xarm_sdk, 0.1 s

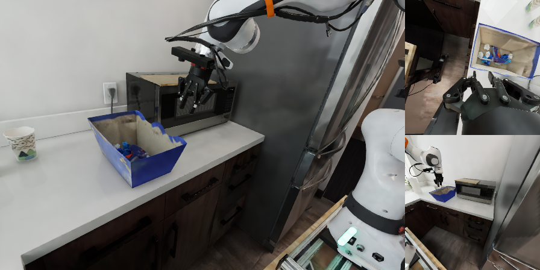R 521 297 280, 3 26 -96, 94 32 12, 40. Camera -27 661 496, 70 -57 -43, -58 -80 13
arm.set_servo_cartesian([521.4, 297.0, 280.3, 173.0, -13.8, 110.4])
arm.set_gripper_position(390)

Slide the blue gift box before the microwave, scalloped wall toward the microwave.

arm.set_servo_cartesian([486.2, 343.6, 242.7, 168.1, -4.7, 102.7])
